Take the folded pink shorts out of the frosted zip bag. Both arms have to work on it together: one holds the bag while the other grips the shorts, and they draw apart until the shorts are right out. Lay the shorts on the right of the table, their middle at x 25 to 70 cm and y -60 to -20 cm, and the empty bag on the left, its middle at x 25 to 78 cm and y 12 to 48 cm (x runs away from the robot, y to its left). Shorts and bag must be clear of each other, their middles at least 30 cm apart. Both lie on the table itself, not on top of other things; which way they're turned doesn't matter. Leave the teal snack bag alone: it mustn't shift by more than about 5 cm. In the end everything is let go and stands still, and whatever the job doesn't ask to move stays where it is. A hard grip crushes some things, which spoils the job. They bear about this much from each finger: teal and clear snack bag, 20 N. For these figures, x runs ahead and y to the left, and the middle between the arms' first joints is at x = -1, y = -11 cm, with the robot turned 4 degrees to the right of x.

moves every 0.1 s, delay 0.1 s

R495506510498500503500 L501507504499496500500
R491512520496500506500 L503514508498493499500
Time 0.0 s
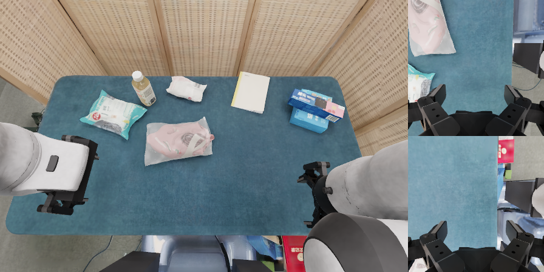C569 R564614257502600496496496400085e556524145 L440607270500600503493503400085e431526151

R481523540492501511500 L505529516496486498500
R474534557488500516500 L508542522493481497500
R469543570484500519500 L510553527491477496500
R469549577482500520500 L511558529490476496500
R470552581482500520500 L512558531489475496500
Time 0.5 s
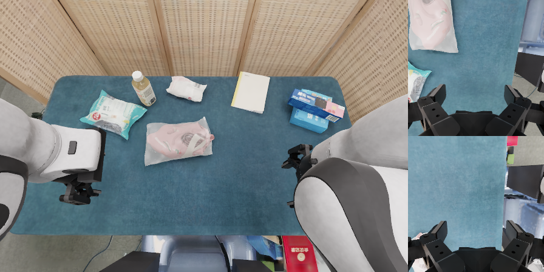C569 R555621272485598488496487401085e558520167 L442618276502600499514499401085e432522162

R470552581483500519500 L512554532490475496500
R470549579483499519500 L512552533490475496500
R469545576483499520500 L512551533490475496500
R468542575483499520500 L513551533490474496500
R469541575484499520500 L513551533491474496500
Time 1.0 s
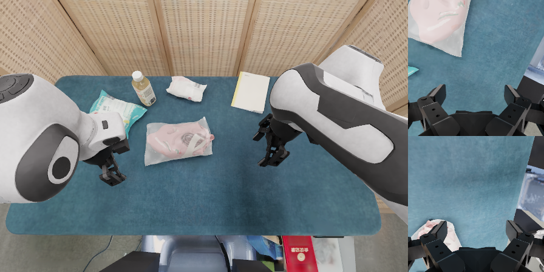C569 R544638298462588471500468405085e560527210 L445637286508599490543487411085e434518187

R471541574485499520500 L513551532491475496500
R472541573485499520500 L513551531491476496500
R475537565487499518500 L511545528492478496500
R478533559489499517500 L510540526493481496500
R484524545491500513500 L509530520495485497500
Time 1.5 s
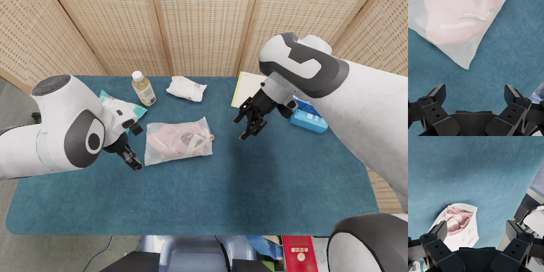C569 R534652321445572458508455411085e562548240 L448653295516597484566478428085e435521208

R488516533493501510500 L507522516496489498500
R493507521495501506500 L506513511498493498500
R495500512496501504500 L505506507499495498500
R496496507497501502500 L505503505500496498500
R496495504497501502500 L504502503500497499500
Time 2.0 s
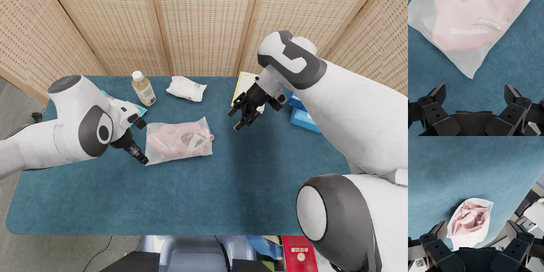C569 R532656329440566455512452413085e565564250 L449658298518597483570475434085e435523216

R496497502497501502500 L504503502
R497499501497501502500 L504503502
R498502501498501502500 L504503502
R499503501 L503503501
R499503501 L501503501
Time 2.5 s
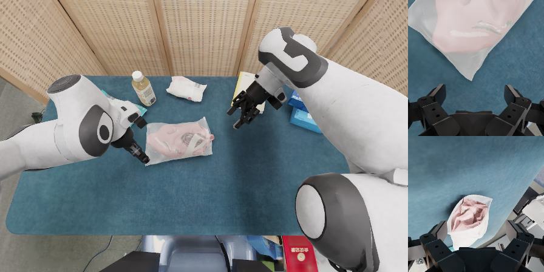C569 R531655330439565454512450414085e565565251 L450658299519597483572475435085e435523217

L500502501
hold
R499498500
R500498500
hold
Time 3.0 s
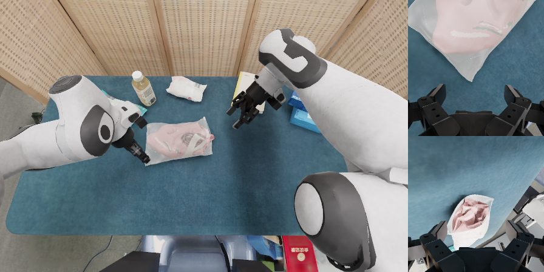C569 R530656330439564454512450414085e565566251 L450659299519597483572474435085e435524218

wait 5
L501508500
L502515500
R500500498 L503530501
R500500498 L505543502
R500500498500500499495 L507547501
R500501497500500499495 L509546500
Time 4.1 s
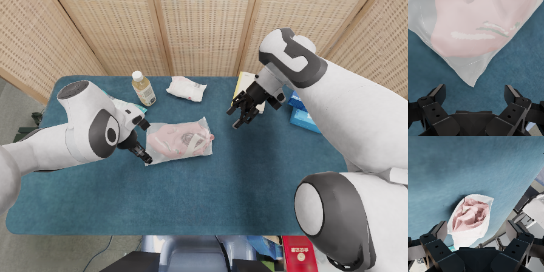C569 R530656330439564454512450414084e565566251 L451668299519597483573475436085e436526223

R500501497500500499494 L509536501
R500501497 L509527503
R500502497 L508518504501503499500
R500502497 L508514505501503499500
R500502498 L506508504501503499500
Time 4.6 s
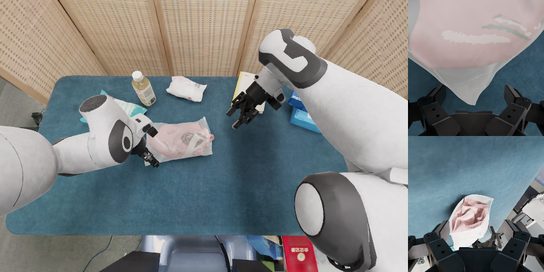C569 R530656329439564454512450414078e565566251 L454679299519596482573474437085e436531232

R500502499 L504505503501503499500
R500503500501500499495 L502502503501503499494
R500503501501500499495 L501501502502503500494
R500503501501500500494 L501501502502503500482
R500503500 L501501501501503500487
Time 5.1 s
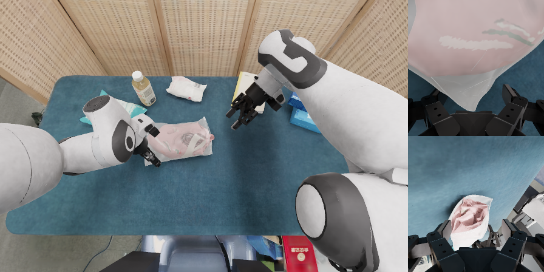C569 R530656329439564454512450414073e565565251 L455680300519596482573474437079e437532233

R501502500 L500501500501503500475
R501502499 L499501500501502500487
L498501500500504500475
L498500500500506500487
R499501499500499500494 L498499500500507500476
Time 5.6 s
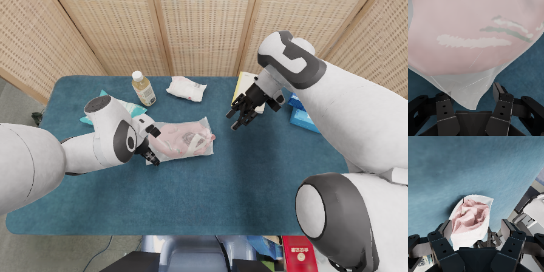C569 R530657329439564454511450414072e565565251 L456680300519597482570474433042e437532233

R499501499500499500494 L498499500499508500488
R499501499500499500494 L498498500499509501476
L497498500499509501487
R500502499 L497497500500509502479
R501502499 L496497499502509503483
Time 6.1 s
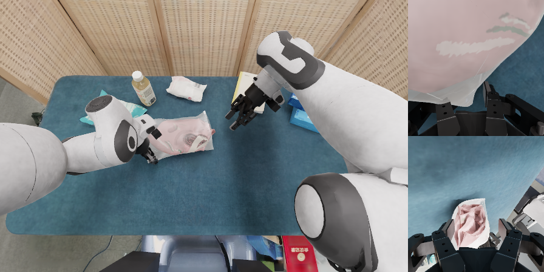C569 R530657329439565454512450414064e565565251 L456680300519597482563474427025e438532233

R501502499 L495497499508507504481
R501502500 L495497500514505505481
R500502500500500500494 L494496497517503505490
R500502500500500500494 L496494492519502505490
R500502500500500500493 L497491489519501504490
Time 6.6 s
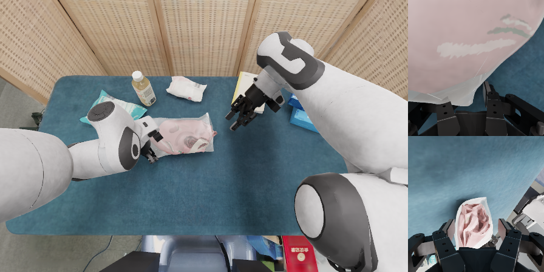C569 R530658328439564454512450414058e565565251 L456682303514599497559489420024e439532233

R499502500 L498490488519500503490
L498489488517500503490
L498488489515500502490
L497488490510500501490
R500501500 L497488492507500500490
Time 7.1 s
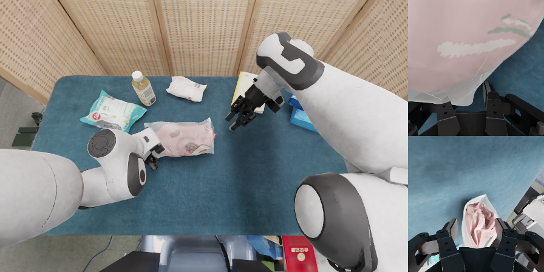C569 R530658328439564454512450414056e565565251 L456682302511598519560509420024e439531231

L497488494504500500490
L497488496
L499489496
L500489496
L499490495
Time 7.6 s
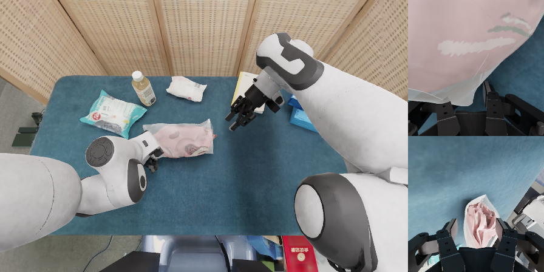C569 R530658328439564454512450414056e564565251 L455681302511597522560511421024e438531231

L499491496
L499493497
L500496498
L501500499
L501502500
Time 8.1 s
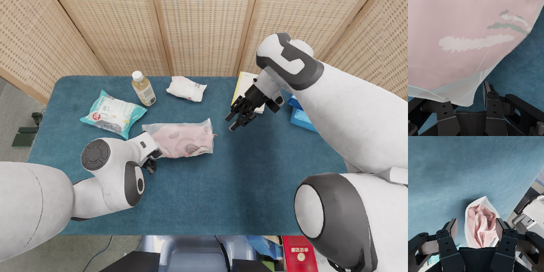C569 R530658328439564454512450414056e564565251 L455678300511597523560512421024e437529228

L501503501
L501503501
L501503501
L501503501
L501503501
L501503501
L501503501
R497505498501500501500 L501503501
R493510496502499502500 L501503501
R487518492504497504500 L501502502
R480523488505496505500 L501502502
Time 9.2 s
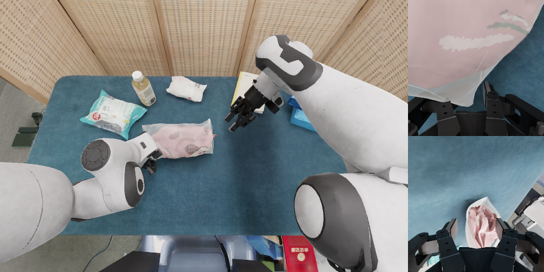C569 R529661328439565454514452413056e564565251 L455679300511597522560512421024e437529228

R477524487505496506500 L501501503
R477523486504497505500 L501500503
R480517488502498504500 L501500503
R482513491 L500500502
R484509493
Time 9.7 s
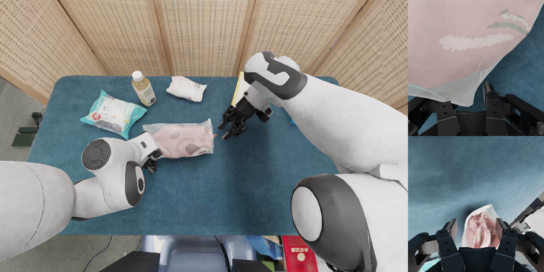C569 R523670322439564454521457412056e563565251 L455679301511597522560512421024e437529228

R484508494
R487505496
R489502498500502502500
R492499500500503502491
R493497502500503502491
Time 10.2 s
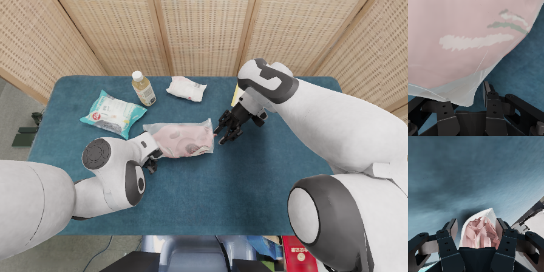C569 R520673320440565453521457412055e562565251 L455679301511597522560512421024e437529229

R493496502500503502493
R493495501500503502500
R494496500
R496497500
R498497499
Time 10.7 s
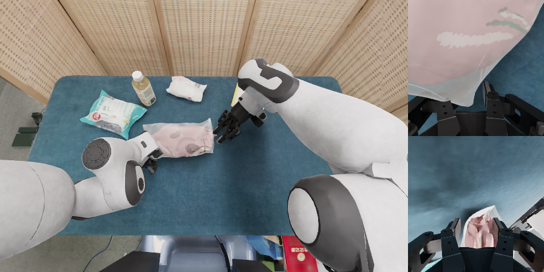C569 R519673321437564455520457412048e562564251 L455679301511597522560512421024e437529229

R499497499
R500498499
hold
R501500499500500500485
R502501500500500500485
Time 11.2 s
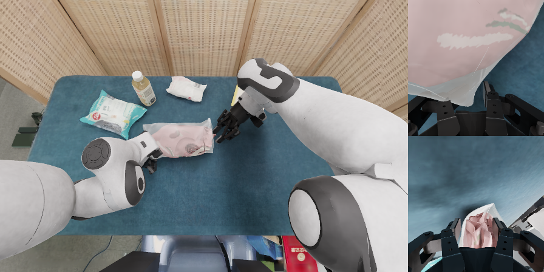C569 R518672321437564455520458412045e561564250 L455679301511597522560512421024e437529229

R502501500500500500487
hold
hold
hold
hold
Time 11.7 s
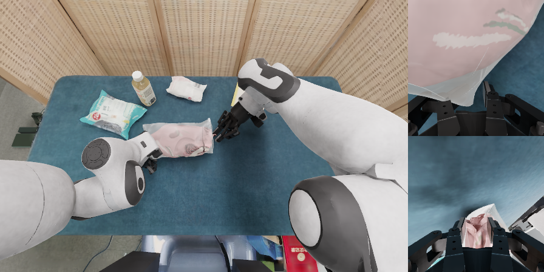C569 R519672321437564456519458412032e561563250 L455679301511597522560512421024e437529229

hold
hold
hold
R500500500499499500485
R500500500499499500485
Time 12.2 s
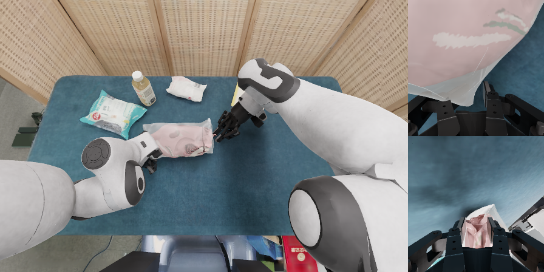C569 R519672321437564456519458411030e561563250 L455679301511597522560512421024e437529229

R500500500499499500488
hold
hold
hold
hold
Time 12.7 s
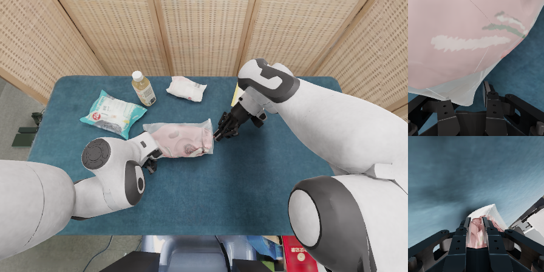C569 R519672320437564455520457412018e561563250 L455679301511597522560512421024e437529229

hold
hold
R500501502
R500501502500500500486
R500502502500500500486
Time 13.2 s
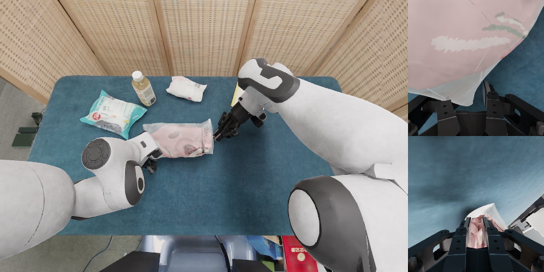C569 R518672320437563455520457412016e561564250 L455679301511597522560512421024e437529229

R500501502500500500488
R500501501500500500494
R500501501500500500494
R500501500500500500494
hold
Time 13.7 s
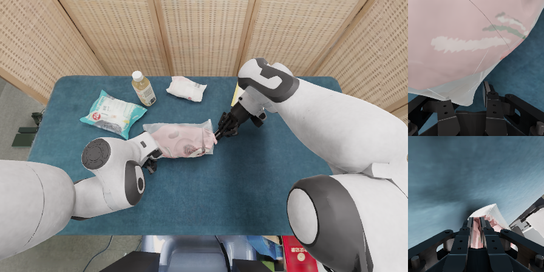C569 R519672321437563455520457412010e561564251 L455679301511597522560512421024e437529229

hold
hold
hold
R500500500501500499490
hold
hold
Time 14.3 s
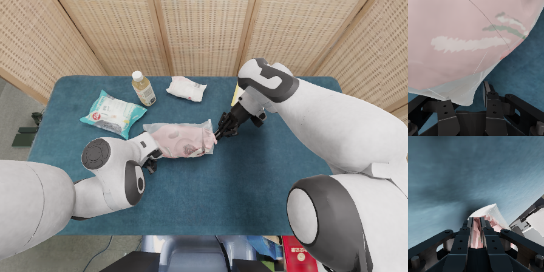C569 R519672321437563454520457412010e561565251 L455679301511597522560512421024e437529229

hold
hold
hold
hold
hold
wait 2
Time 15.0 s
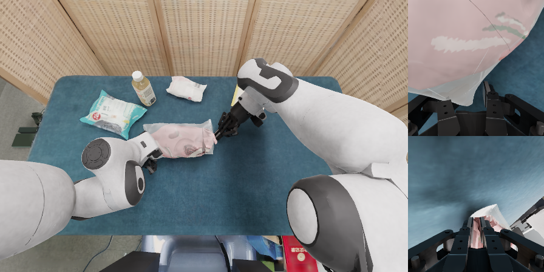C569 R519673321438564455520458412010e561564251 L455679301511597522560511421024e437529229

R500498499
R500498498
R500498498
R500499498
R500499498
R500499498
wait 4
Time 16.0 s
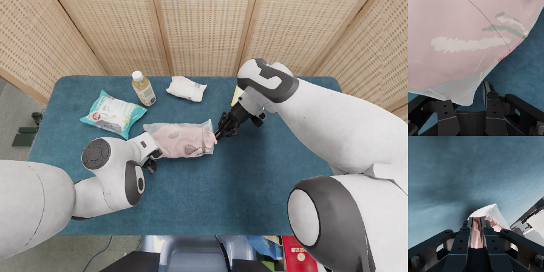C569 R519672321438564455520458412010e561563250 L455679301511597522560511421024e437529228

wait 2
R505499498499501501490 L498499498500501500490
R511498496 L495498496
R521497491499503501490 L488497492500503500490
R530495487500504501490 L481496488500504500490
R537495482500505501490 L471496484500505501490
R540495479501506501490 L463496481500505501490
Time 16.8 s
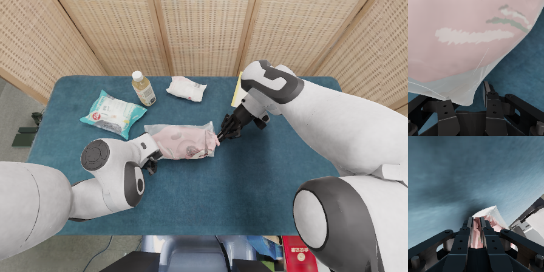C569 R523672318437564456517456412010e563561248 L454679299512597522557511418024e434529227

R538495475502506501490 L460497478500505501490
R535496473502506501490 L459497477500505501490
R530496470502506502490 L459498476500505501490
R527496469502507502490 L459499476500505501490
R525496468502507503490 L458499476500506501490
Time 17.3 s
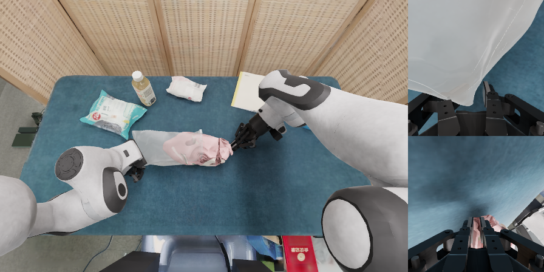C569 R536672307435564459512455411010e568552243 L442678292514597521552511415023e425527223

R524496468503507503490 L458499477500506501490
R523495468503507502490 L457500478500506501490
R522495469503508502490 L458500478500506501490
R521495470503507502490 L459500478500506501490
R520495471503507502490 L461500479499506501490
